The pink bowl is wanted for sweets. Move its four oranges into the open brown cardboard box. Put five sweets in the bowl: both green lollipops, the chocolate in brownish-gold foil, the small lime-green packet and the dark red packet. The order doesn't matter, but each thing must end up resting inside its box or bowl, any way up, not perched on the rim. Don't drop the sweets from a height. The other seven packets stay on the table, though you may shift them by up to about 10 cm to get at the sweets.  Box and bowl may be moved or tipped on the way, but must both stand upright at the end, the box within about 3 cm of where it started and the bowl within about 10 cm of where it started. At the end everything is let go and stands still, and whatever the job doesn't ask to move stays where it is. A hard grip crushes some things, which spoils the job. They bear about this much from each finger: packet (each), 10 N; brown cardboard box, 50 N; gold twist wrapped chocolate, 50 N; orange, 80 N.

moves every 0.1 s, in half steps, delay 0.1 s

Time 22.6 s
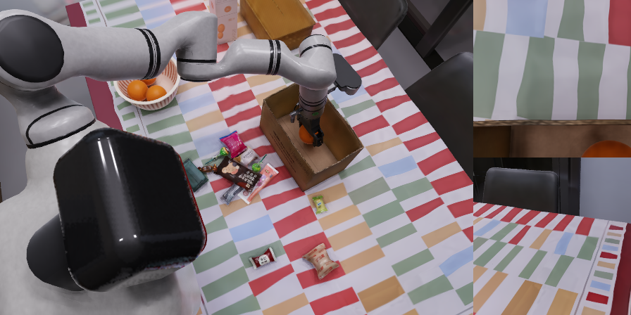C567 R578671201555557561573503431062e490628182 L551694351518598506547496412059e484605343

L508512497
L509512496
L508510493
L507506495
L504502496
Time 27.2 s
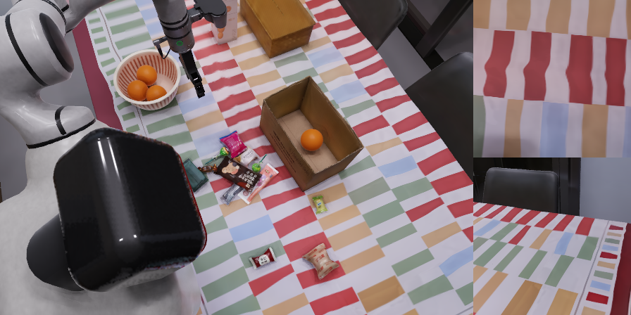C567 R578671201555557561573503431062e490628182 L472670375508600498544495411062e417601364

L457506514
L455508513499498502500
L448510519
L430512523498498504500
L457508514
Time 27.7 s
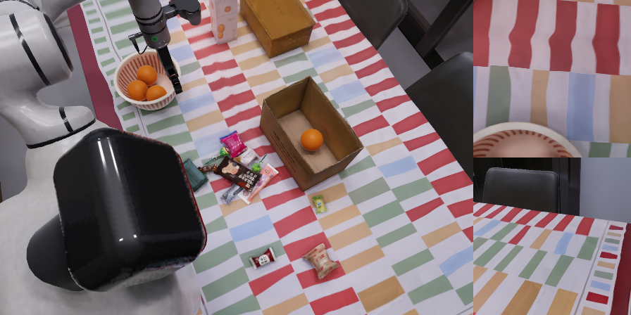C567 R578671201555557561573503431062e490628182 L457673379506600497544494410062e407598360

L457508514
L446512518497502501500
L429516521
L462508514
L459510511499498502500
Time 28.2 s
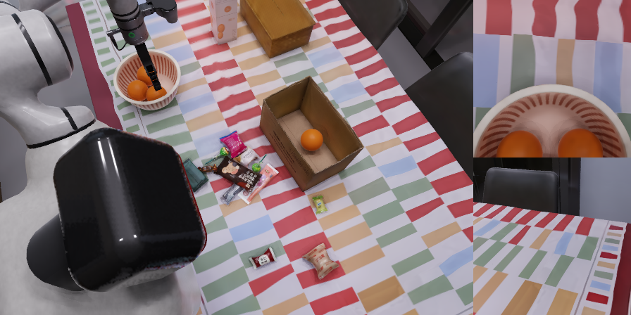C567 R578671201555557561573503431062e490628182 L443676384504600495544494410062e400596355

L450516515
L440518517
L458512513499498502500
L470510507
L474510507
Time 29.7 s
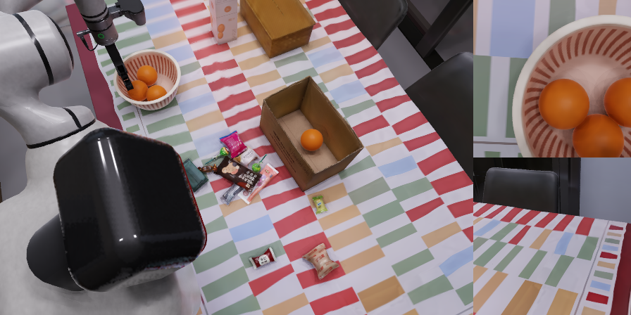C567 R578671201555557561573503431062e490628182 L423683389501600493544493411062e394595351

hold
hold
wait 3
L513526502
L521546504
L523542503
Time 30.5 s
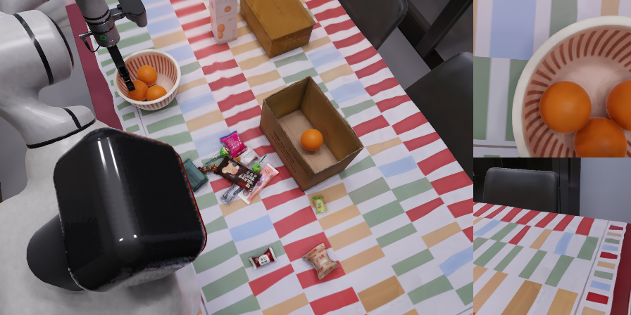C567 R578671201555557561573503431062e490628182 L424686389502600493544493411062e395596351

L514534503
L506532501
L504530497
L504524500
L503520499
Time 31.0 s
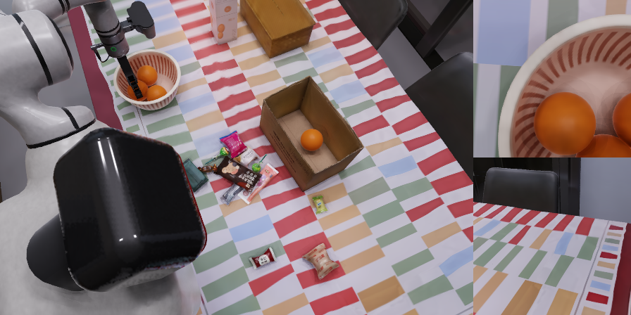C567 R578671201555557561573503431062e490628182 L426695389502600493544493411062e398601351

L503516499
L503516499
L504516500
L503516499
L503510499
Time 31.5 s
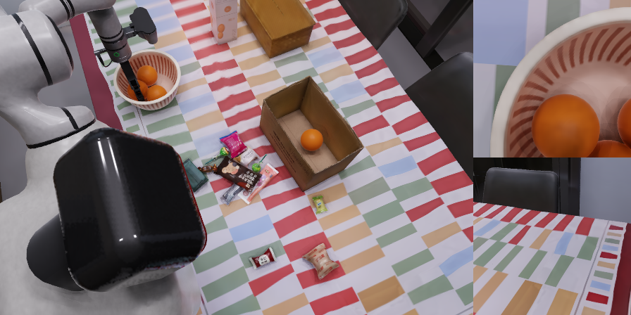C567 R578671201555557561573503431062e490628182 L427699389502600493544493411062e400603350

L502504501
hold
hold
hold
L500500500501500503460
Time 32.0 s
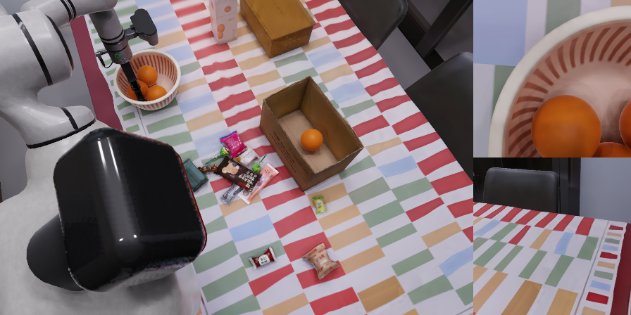C567 R578671201555557561573503431062e490628182 L427700389502600493544493411062e400603350

L500500500501500503460
L501500498500502500460
L500500500500500500460
L500500500500498500460
L505472498
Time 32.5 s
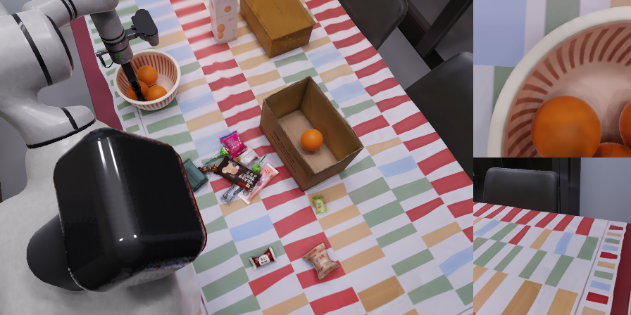C567 R578671201555557561573503431062e490628182 L427700389501600493544493410059e400603351

L510442498
L530418495
L546410485502498501490
L557432479
L555458480502498501490
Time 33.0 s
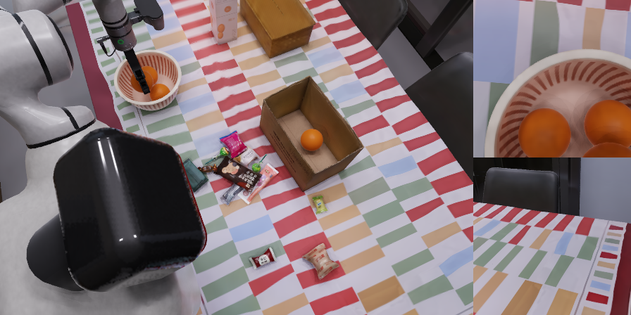C567 R578671201555557561573503431062e490628182 L435684386502600494546493412059e399598353

L558468478
L540478487
L541484485501500498490
L553484479503496499490
L568482476501498498490
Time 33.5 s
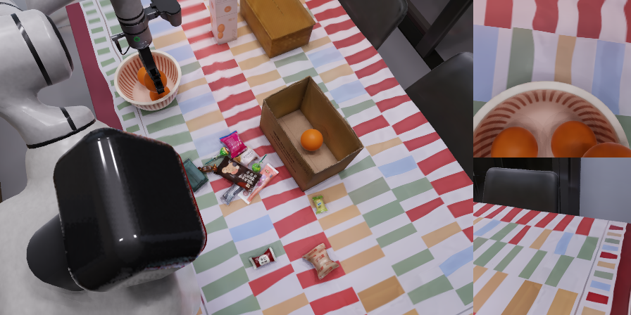C567 R578671201555557561573503431062e490628182 L448677381502600494549494413059e403598357

L544488484
L546488485503500499490
L555486476
L572482473501500498490
L546488485
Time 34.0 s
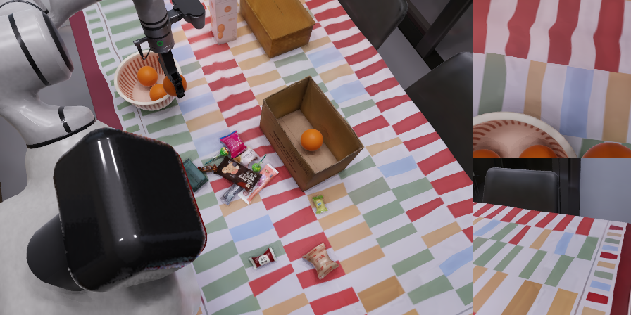C567 R578671201555557561573503431062e490628182 L462674375503600495551494414059e411601361

L546488485501500498490
L554486478503496499490
L572482473
L547488483
L546488485501500498490
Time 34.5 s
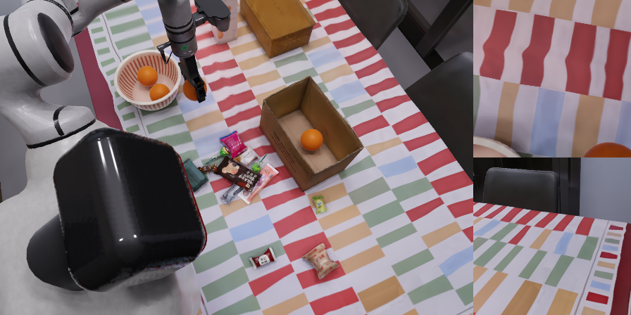C567 R578671201555557561573503431062e490628182 L475670370504600496553494415059e423602365

L555486479500496500490
L572482473501498498490
L547488483
L547490483501500498490
L555488479503496499490e552482513
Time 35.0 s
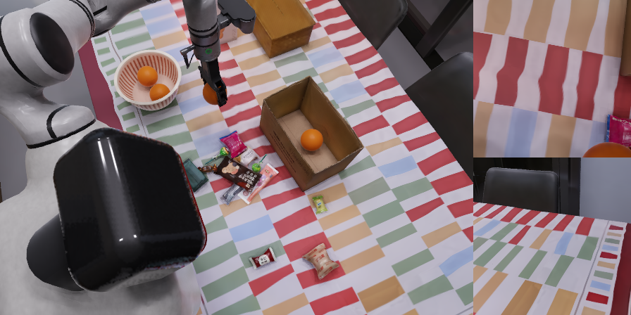C567 R578671201555557561573503431062e490628182 L487667365504600496555494417059e436603367

L572482473e564476512
L547484487501500498490
L547486486501498498490
L555486476503496499490
L571482470502498496490
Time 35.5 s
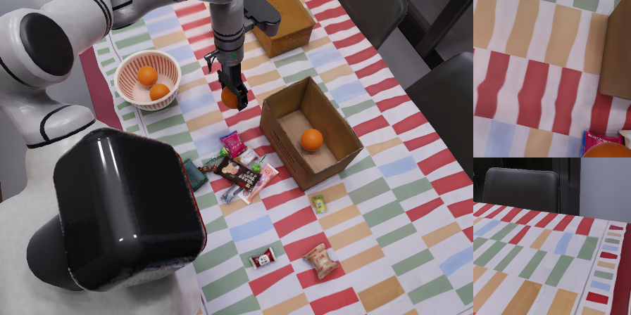C567 R578671201555557561573503431062e490628182 L500664360505600497558495419059e448600368

L547488481e542480501
L547488483501498498490e543476499
L556482481
L572480473502498496490
L548488479
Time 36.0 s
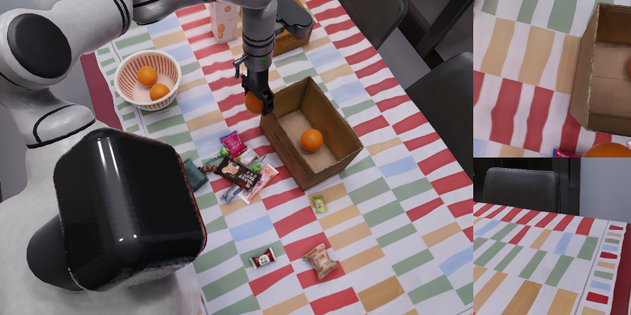C567 R578671201555557561573503431062e490628182 L514661354506600498560495420059e462596366

L547488481501498498490
L555486479
L572482469501498498490
L548488479
L547494479501498498490
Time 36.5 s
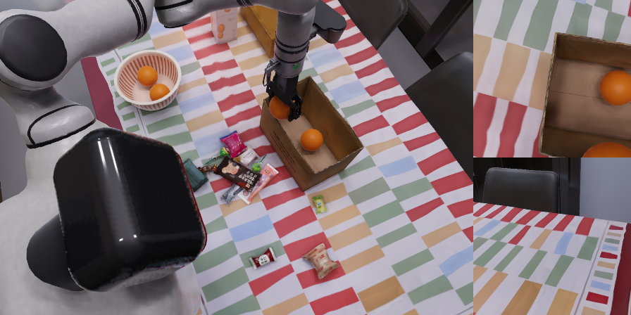C567 R578671201555557561573503431062e490628182 L528657348506600499562495421059e475592361

L555502476
L572502464502498496490
L547500477
L536520478
L538542479503496499490
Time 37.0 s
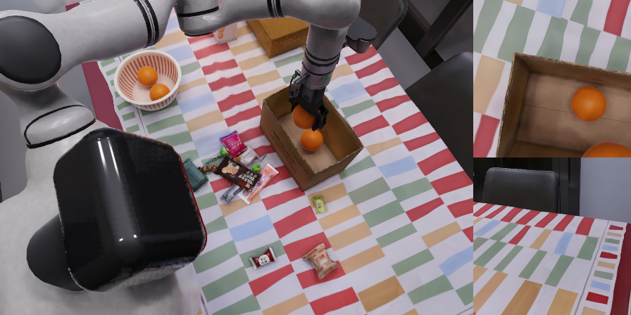C567 R578671201555557561573503431062e490628182 L540658343507600500564495423059e485589353

L546552467
L530530477
L513538484501500498490
L508558488501496498490
L504574484
